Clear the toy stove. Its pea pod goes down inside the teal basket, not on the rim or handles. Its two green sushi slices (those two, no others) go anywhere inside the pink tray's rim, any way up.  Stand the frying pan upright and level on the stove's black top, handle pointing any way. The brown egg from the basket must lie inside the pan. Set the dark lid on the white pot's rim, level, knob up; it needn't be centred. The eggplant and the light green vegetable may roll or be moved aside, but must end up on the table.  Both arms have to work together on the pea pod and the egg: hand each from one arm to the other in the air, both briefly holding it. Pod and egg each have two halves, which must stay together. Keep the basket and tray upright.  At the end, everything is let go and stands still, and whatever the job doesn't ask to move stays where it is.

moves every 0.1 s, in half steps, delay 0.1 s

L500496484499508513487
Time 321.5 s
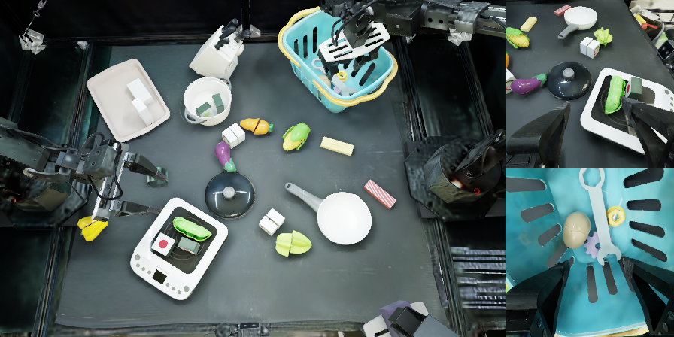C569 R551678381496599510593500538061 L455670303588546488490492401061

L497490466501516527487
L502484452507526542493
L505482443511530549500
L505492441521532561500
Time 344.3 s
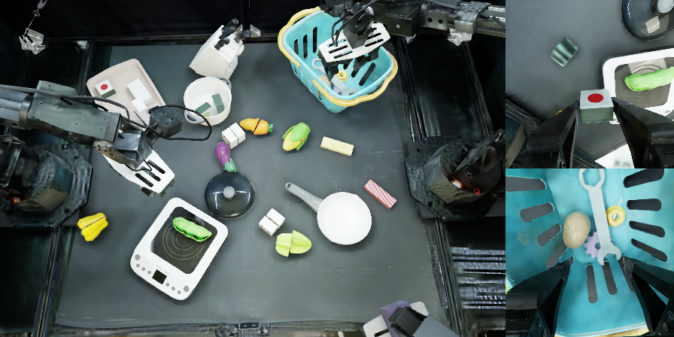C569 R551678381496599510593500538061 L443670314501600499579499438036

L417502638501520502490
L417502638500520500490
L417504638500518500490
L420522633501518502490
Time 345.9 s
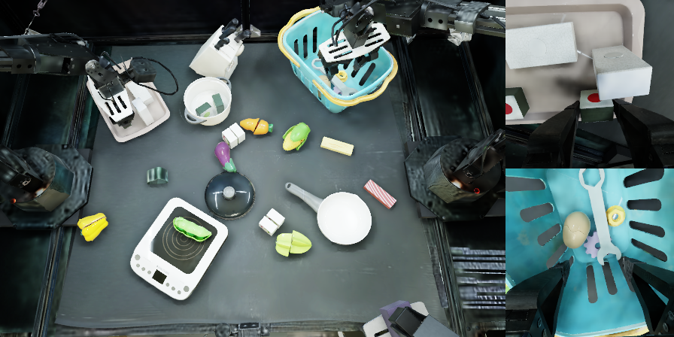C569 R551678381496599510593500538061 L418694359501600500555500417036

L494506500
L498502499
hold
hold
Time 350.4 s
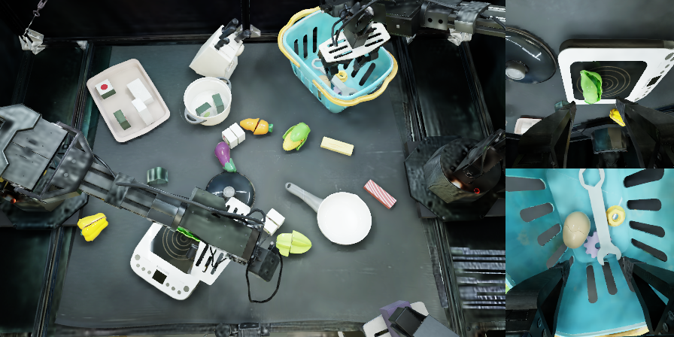C569 R551678381496599510593500538061 L473679285461590519456500410047

L502492499
L502494499
hold
hold
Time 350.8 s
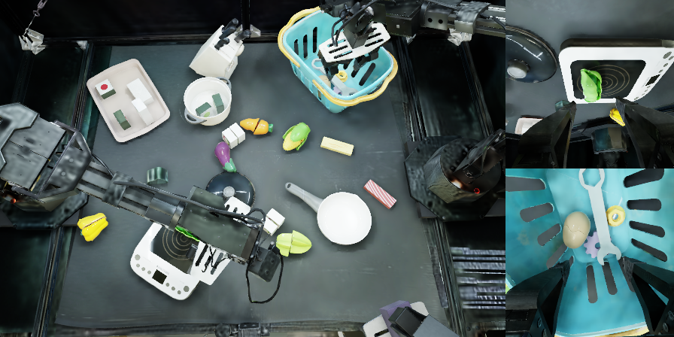C569 R551678381496599510593500538061 L473678285462591519456500410047

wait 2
L497514503498496501500
L495526505498494501500
L489540511501490502500
L479552516501490504500
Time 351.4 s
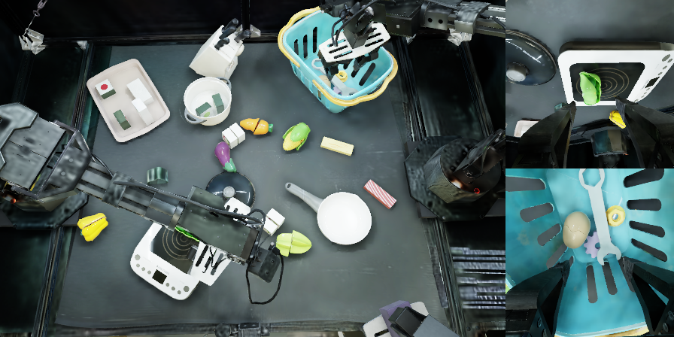C569 R551678381496599510593500538061 L473680284463591517457500410047

L476552519501490504500
L478550516501494504500
L479540514501494504500
L483532513
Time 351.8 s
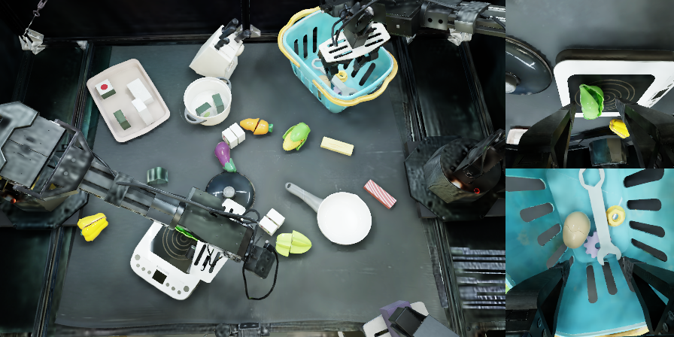C569 R551678381496599510593500538061 L471687286462591517459499409047

L487520512
L489512511
L490508511
L492508508
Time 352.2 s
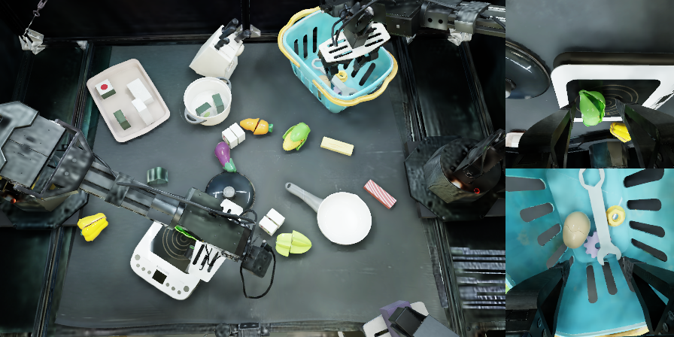C569 R551678381496599510593500538061 L470689286462591516459499409047

L492508508
L492506508
L494506508
L495504505
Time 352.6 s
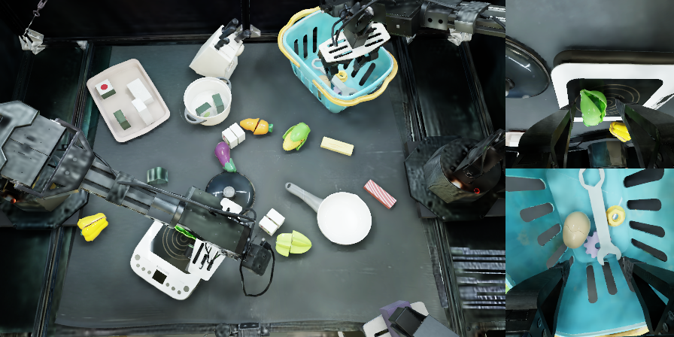C569 R551678381496599510593500538061 L469690287461591516460499408047

hold
hold
hold
hold
L500502500500500500460
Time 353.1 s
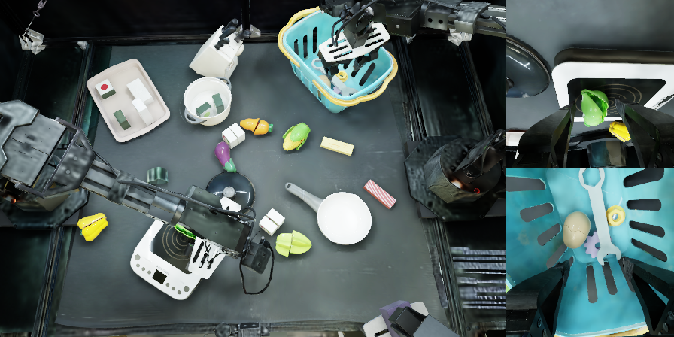C569 R551678381496599510593500538061 L469690287460590516461499408047

L500502500500502500460
L500502500500500500467
L500500500500502500470
L500500500500502500470
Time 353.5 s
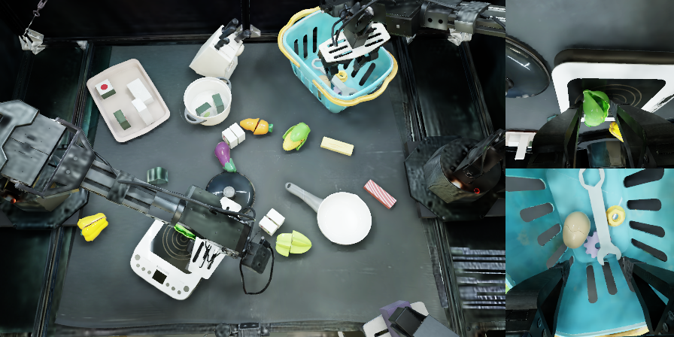C569 R551678381496599510593500538061 L469690287460590516461499408031

L500500500500500500470
R500480500 L500488500
R499460498 L500476500
R488428493496500501487 L502460499
R476404488494502502487 L506446500
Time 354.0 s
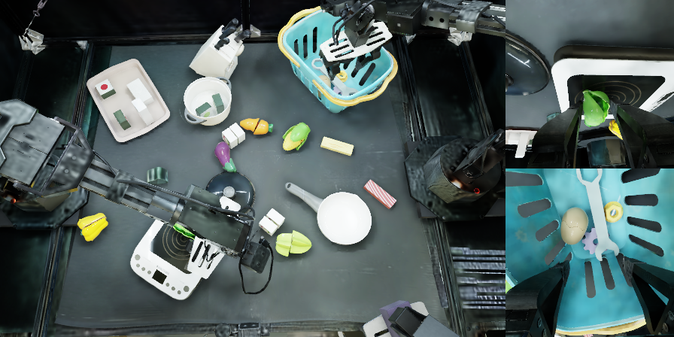C569 R551674380498600508593499537055 L468688287459590516461499408031

R450400462491502498492 L516430504497514495490
R426404435489502499500 L523422510496528493490
R402430406487500499500 L537420523494544491490
R393460394487500497500 L547424535493556489490
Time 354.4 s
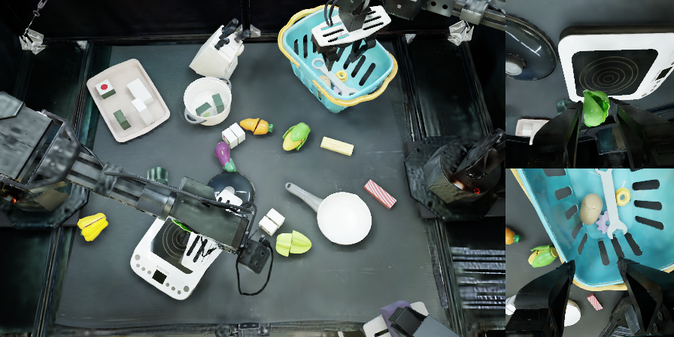C569 R541659370500600501594500535048 L471677290463591520447498415031

R387478388484500496500 L560440546492560488490
R384484386484500496500 L568454554492560488490
R384484386484502496500 L574470561492560488490
R386484386484502496500 L577478564491560488490
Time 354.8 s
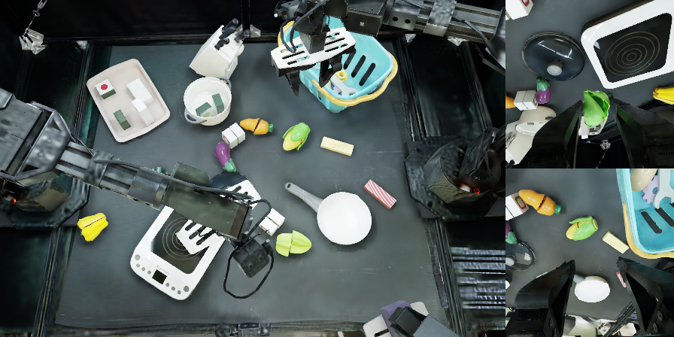C569 R522657351504600491594500533048 L480669298477593527418496443031

R391484389484502496500 L574484561492550488490
R397484393487500497500 L571486557493542489490
R411484408492500500500 L563486549495524491490
R422482419 L555492541498508494490
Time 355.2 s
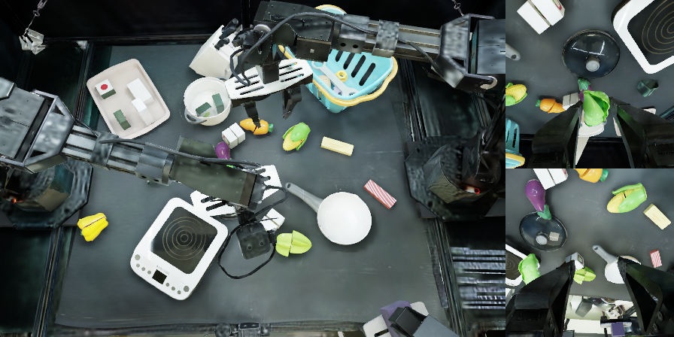C569 R504656333507598483595499532048 L491667309489596527406499467031

R440482438 L546500531
R451484449 L538502527
R471484470 L525502516
R486486485 L515502508
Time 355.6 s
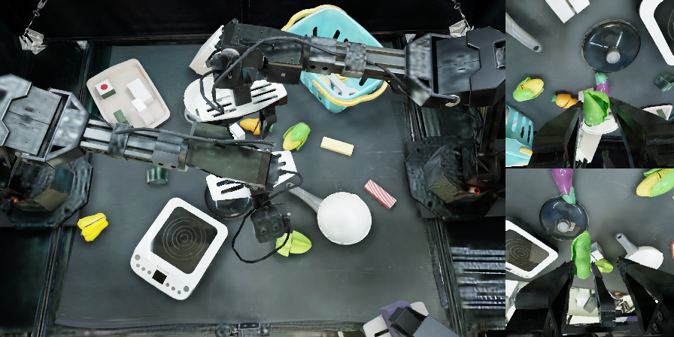C569 R495656324507598483595499532048 L497667314490596528406500467031

R494484493 L511502501
R495486497 L508502500
R499488496 L508502500
R499492496 L506500500
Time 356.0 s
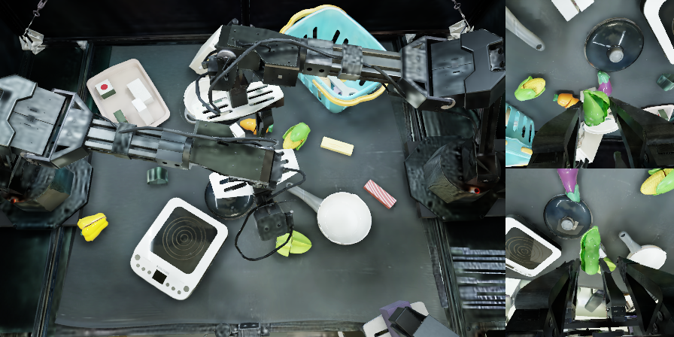C569 R494655324506598483595500532048 L497667314490596528405500467031

R499494496
R501494498
R501496498
R502496499
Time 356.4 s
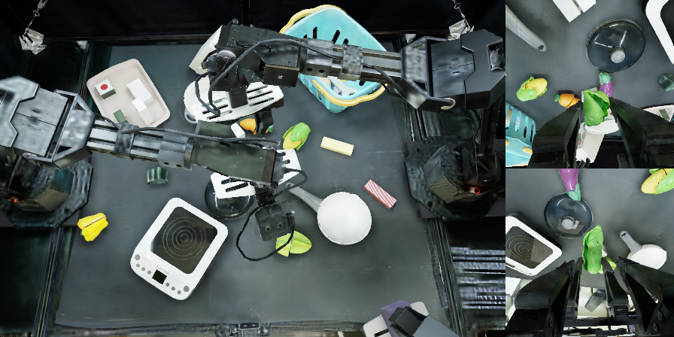C569 R494654323506598483595500532048 L498667314491596528405500468031

hold
hold
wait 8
R499514496
R501528496500504500500
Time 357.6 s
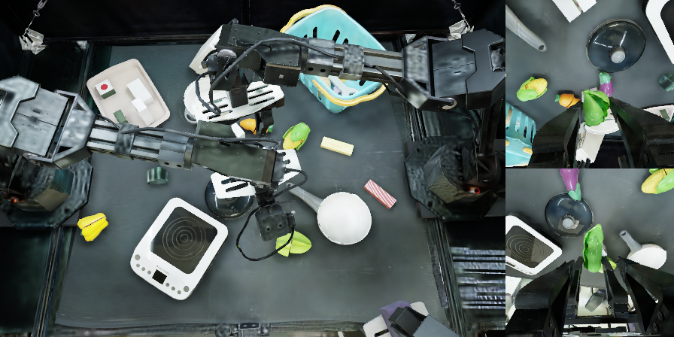C569 R494654323505598483595501532048 L498667314491596528405500468031

R502546491501506498500
R503556489501506498500
R504558491
R504554493
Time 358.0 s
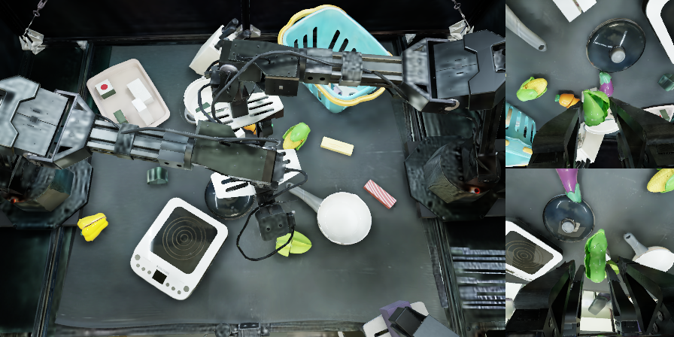C569 R494662321505598483596500529048 L498667314491596528405500467031

R503542495
R503534497
R502522499
R502512501
